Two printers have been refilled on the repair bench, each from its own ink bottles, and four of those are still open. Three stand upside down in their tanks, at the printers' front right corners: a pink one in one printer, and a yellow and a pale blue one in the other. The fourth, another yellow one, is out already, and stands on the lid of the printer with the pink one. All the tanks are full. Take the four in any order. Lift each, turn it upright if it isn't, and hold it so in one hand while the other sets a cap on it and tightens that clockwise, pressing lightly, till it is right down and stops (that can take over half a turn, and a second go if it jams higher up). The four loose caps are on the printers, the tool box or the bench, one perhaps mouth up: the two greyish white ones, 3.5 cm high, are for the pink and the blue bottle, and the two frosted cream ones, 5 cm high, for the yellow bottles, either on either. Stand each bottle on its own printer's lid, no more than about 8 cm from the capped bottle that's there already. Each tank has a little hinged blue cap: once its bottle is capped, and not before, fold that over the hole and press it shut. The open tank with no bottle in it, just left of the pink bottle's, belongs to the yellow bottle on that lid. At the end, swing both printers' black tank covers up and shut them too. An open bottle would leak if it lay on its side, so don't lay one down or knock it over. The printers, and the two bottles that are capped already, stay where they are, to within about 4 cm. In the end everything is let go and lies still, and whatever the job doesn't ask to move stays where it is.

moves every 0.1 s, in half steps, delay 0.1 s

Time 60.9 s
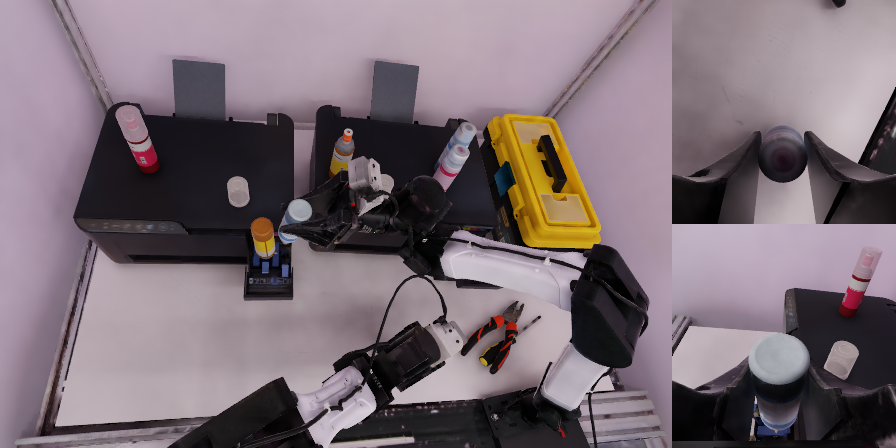C559 R498630323401485493495490599034 L567692285565565539551500414034

R498514502
R498512502
R498512502
R498512502
R498512502
R498510502
R498510502
R498510502
R498510500
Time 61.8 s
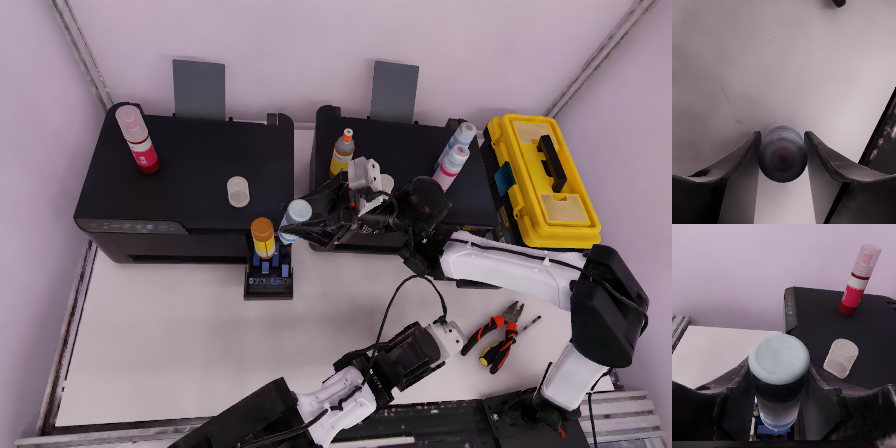C559 R498630324401485494495490599034 L567692285565565539551500414034

R498508500
hold
hold
hold
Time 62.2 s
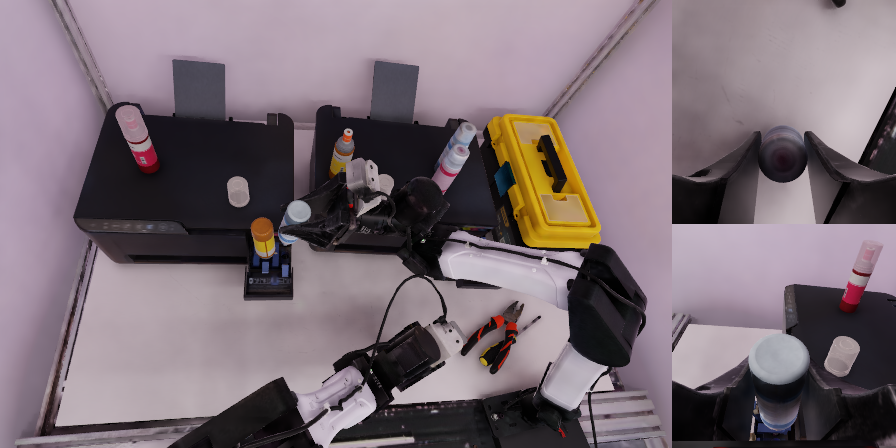C559 R497631324401486494495491599034 L567692285565565539551500414034

hold
R506504498492496494490 L496494496498494506490
R512510495483494487490 L493490490496488510490
R521510489467490480490 L487476481491478512490
R529502483457488478490 L487456481491470512490
R543492478443488473490 L489428485494462506490
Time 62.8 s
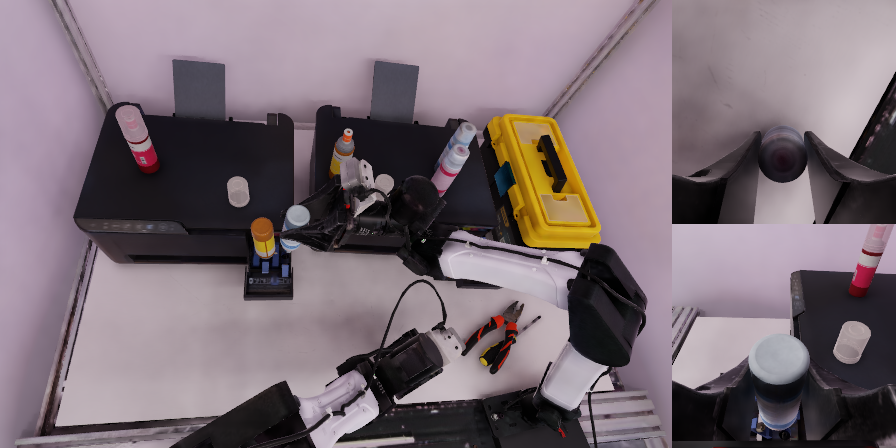C559 R498636323400493493493500600034 L564694281560571537553499415034

R552478469433488471490 L489412487496458504490
R560466459422490466490 L483412485496456504490
R564466453412492464490 L477416483498454504490
R567466449402494459490 L473418483498456504490
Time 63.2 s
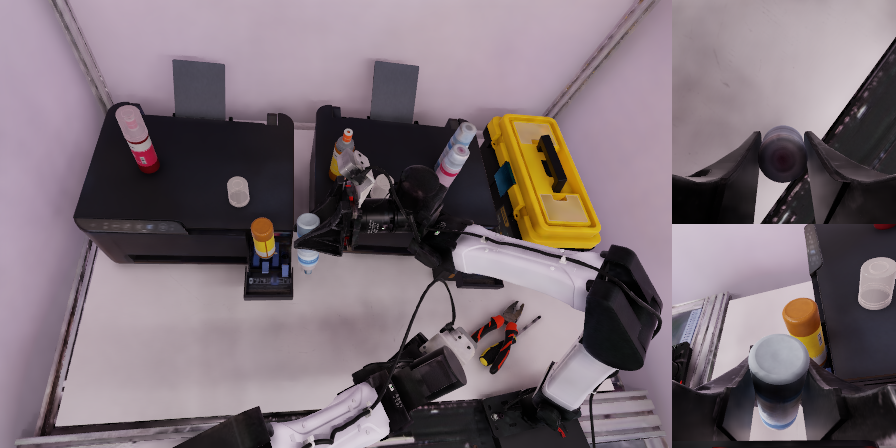C559 R504641321401509492495534594034 L564684277553573543565498424034

R567460447396498459490 L471418483500456502490
R567452445394502459490 L473414485502458500490
R569446443394504459490 L473412485506460498490
R567448443396506459490 L473412485508462496490
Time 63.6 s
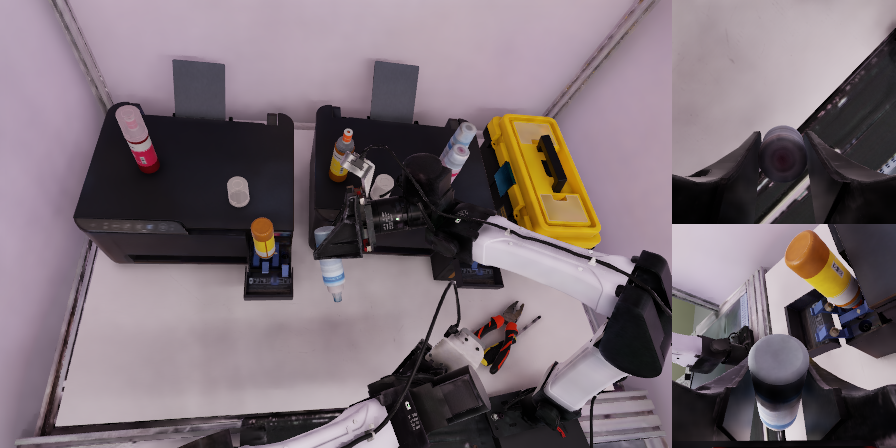C559 R513643316405527486511574566034 L562674272545575549576498435034

R565456447398508459490 L471412487510464497490
R565464441396510455490 L469412488510464495490
R567468435396512453490 L467410488512466495490
R574458416394512449490 L465410488512466493490
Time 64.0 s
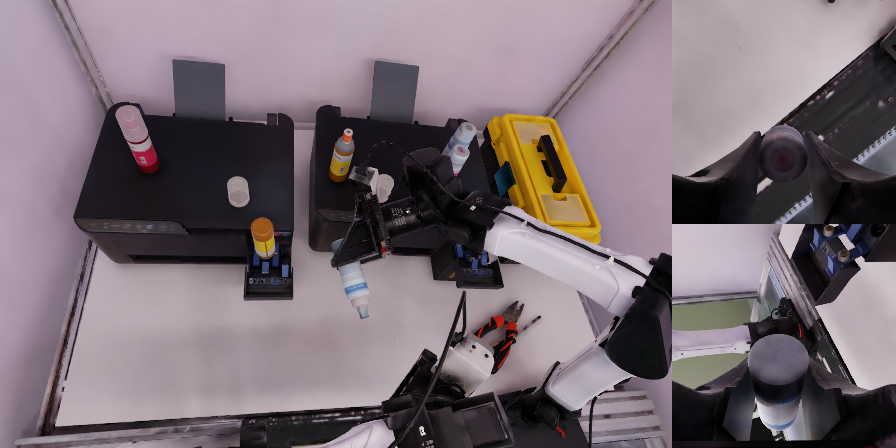C559 R521645311412541477536590523034 L561664267540573555583497444034

R581450400393512447490 L463410488512466491490
R580448388396506449490 L460410492511462487490
R578450384398502451490 L456410496511458485490
R568480389400496453490 L454412504507454480490
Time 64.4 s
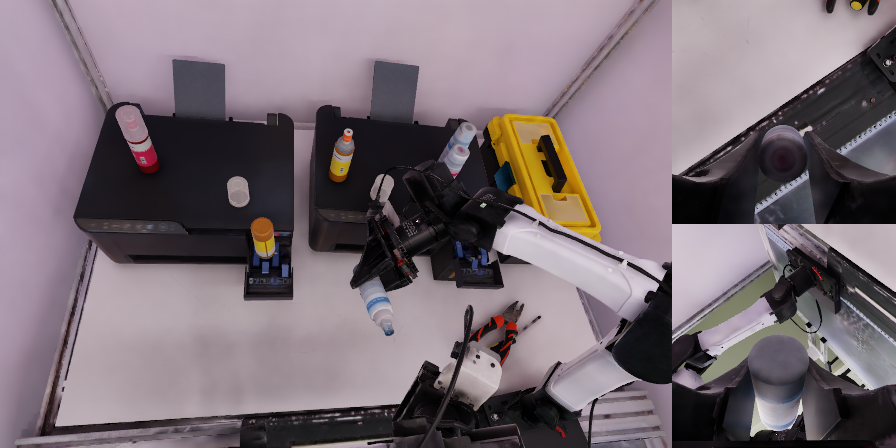C559 R531646300423552462562576478034 L558653262537570561588495453034

R559508393400494455490 L452414508505450478490
R551536402400492455490 L449420517503446476490
R540558412400492455490 L447424523503446474490
R530562425406494457490 L444430529503444474490
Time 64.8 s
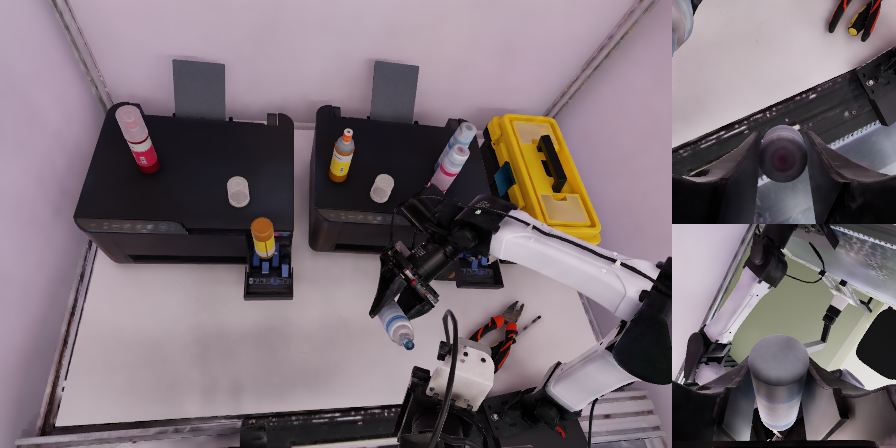C559 R539651288436549441576545453034 L555644261531568567595485471034

R525554435414498462490 L442434533503444474490
R521532447429500470490 L440436537503444476490
R516516457441502479490 L438440541505444476490
R507502470455504488490 L438448545505442478490
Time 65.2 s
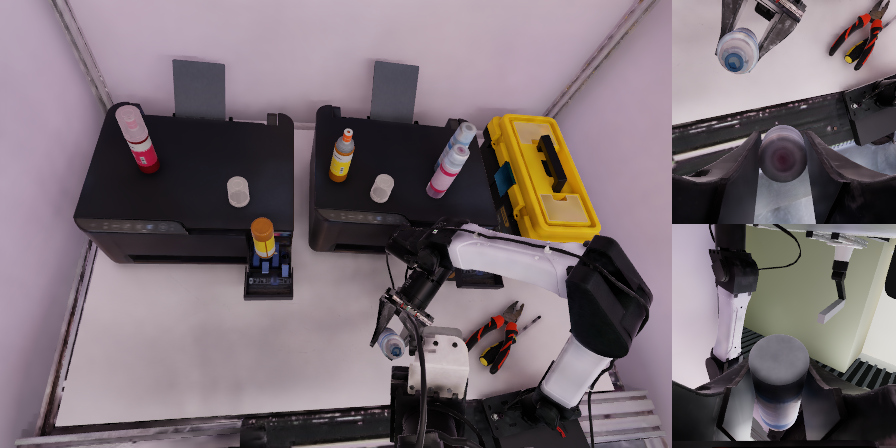C559 R544665280447539425583507445034 L550637263524567570596473493034

R503496480464504492490 L435454549507440480490
R497484486474504499490 L441462551507440484490
R497478490480504501490 L447470549507442486490
R497472490482504503490 L458484548508444492490
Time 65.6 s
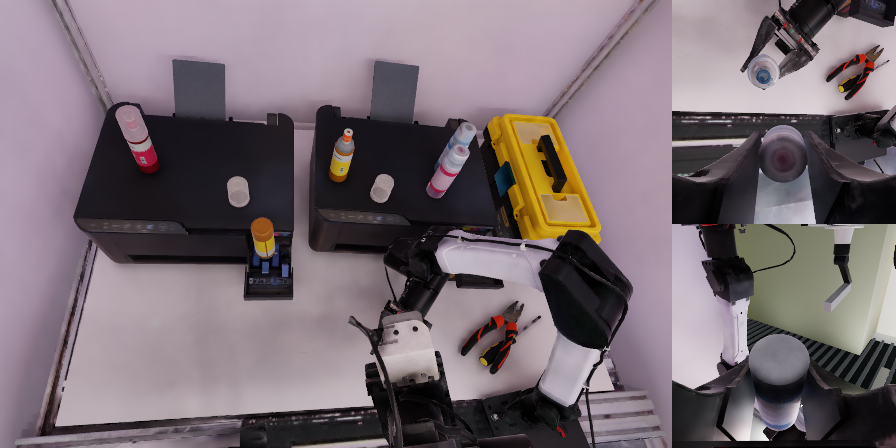C559 R545669278449535421583496445034 L544632266514566573591463516034

R497472490484504503490 L464494546508448496490
R497472490484504503490 L474500541508460500490
R497472490484504503490 L480500535508468502490
R496472492486502503490 L481492529510480504490
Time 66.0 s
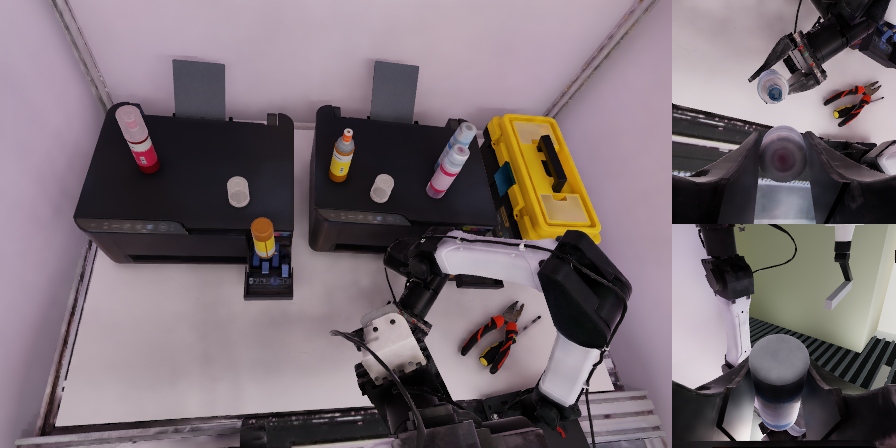C559 R545669277449533421583495444034 L543634270502567574584459535034

R498478494488502501490 L483486525510486504490
R498484498494502502490 L481482523512490505490
R498492502 L481482523512490505490
L481482521512492507490
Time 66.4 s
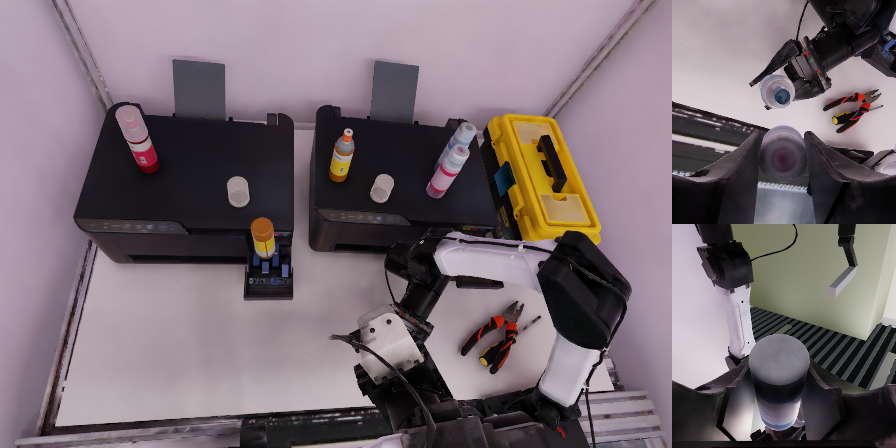C559 R544666276448528420582492444034 L543635271499568573582459539034

L481482521512492507490
L483484519510494506490
L487490515508496506490
L494496508504498504490
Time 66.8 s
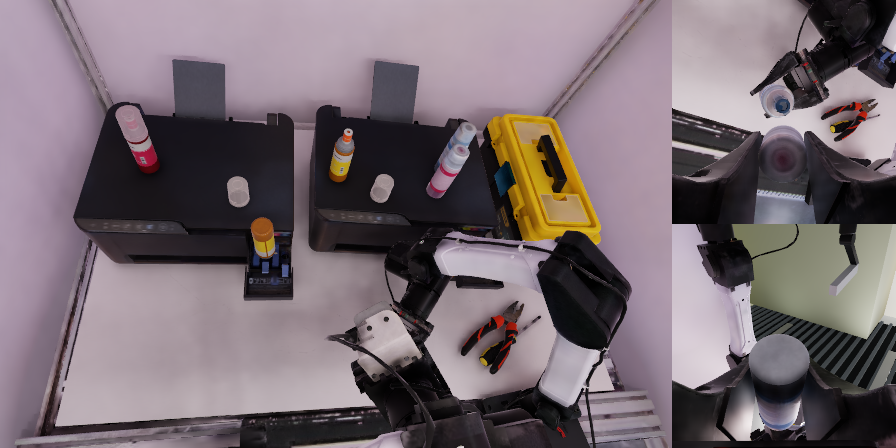C559 R544666276447527420582492443034 L541633273496565576582458540034

hold
hold
hold
hold
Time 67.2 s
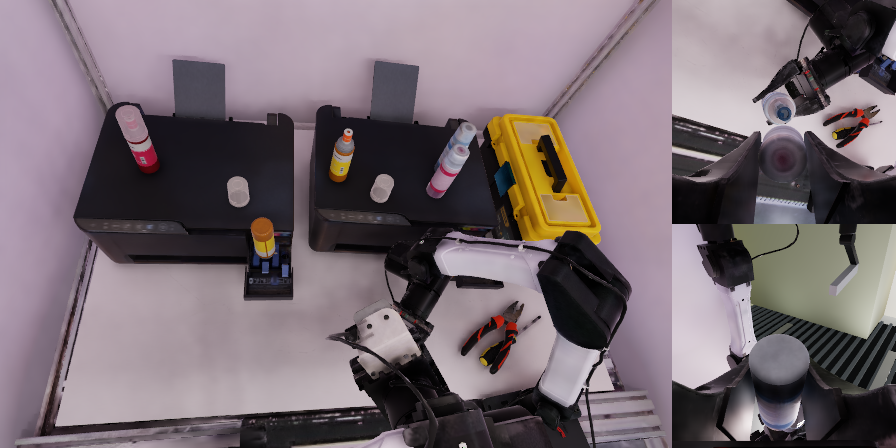C559 R544666276447527420582492443034 L540632274494564577582459540034

hold
L500500508498496498490
L497498516498492498490
L495502526498488500490
L493506530498488502490
L493516526498490506490
L495520522498490508490
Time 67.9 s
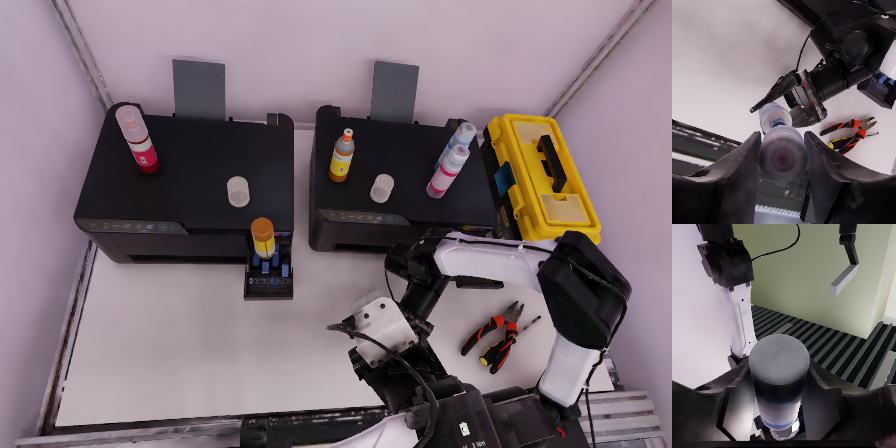C559 R544666276447527420582492443034 L539632278490564576580459545034

L501524514496494510490
L503530510496496510490
L506530506496498510490
L504528504496500510490
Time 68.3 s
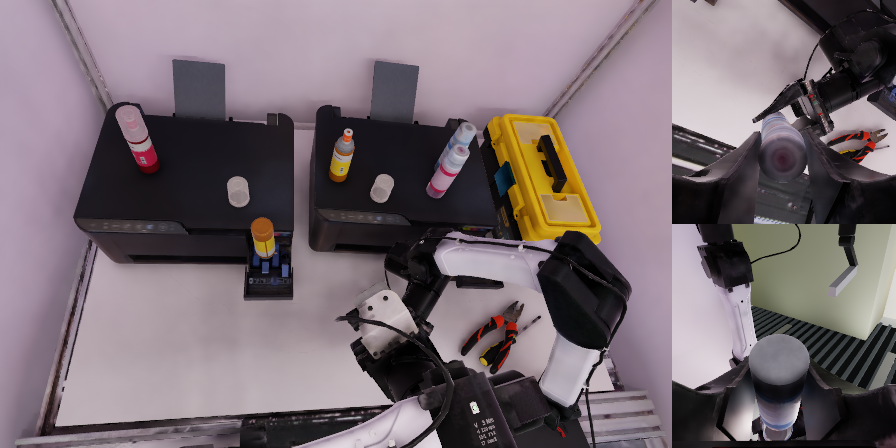C559 R544666276447528420582493444034 L539636280484564575580464548034

L506530504495500512490
L506534504495500512490
L506532504495500512490
L506530502496500510490
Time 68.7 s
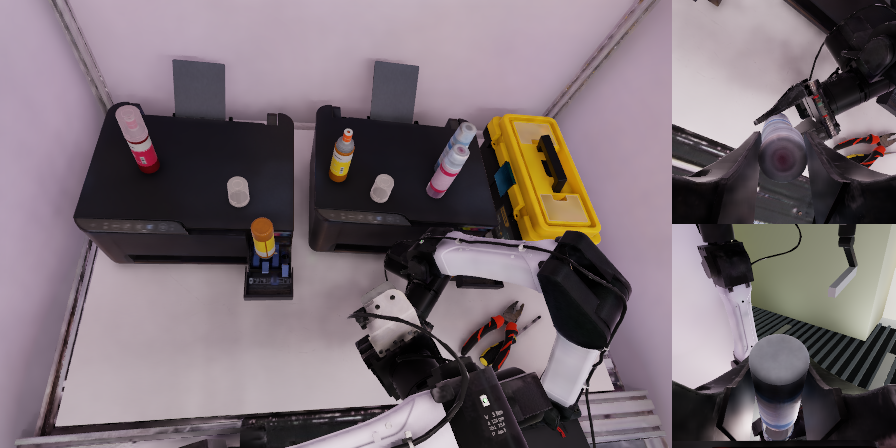C559 R544666277447528420582493444034 L540639281481564574581468549034

L502524502496500508490
L500518500498500506490
L498512500
L498510500
